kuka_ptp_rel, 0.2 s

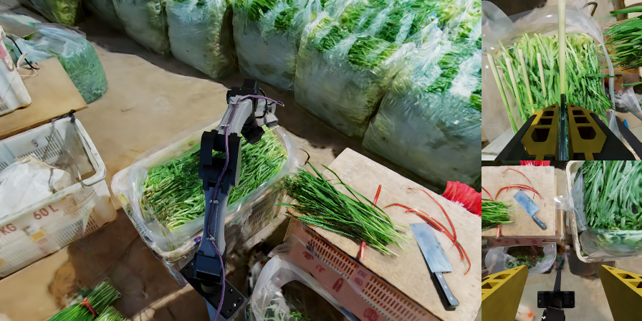R joints -12 77 99 -83 -5 -10, 277 -340 325, 47 -1 -88, 0 -100 0, 93. L joints 29 119 115 -66 6 48, 426 514 183, 35 6 -94, -31 -94 -18, 7. Camera -205 -4 929, 51 46 -73, 67 -74 0

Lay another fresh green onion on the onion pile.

L: PTP_REL {A1 -5.35, A2 -3.02, A3 -3.93, A4 0.97, A5 -0.64, A6 1.80}
L: GRIP(4.7)
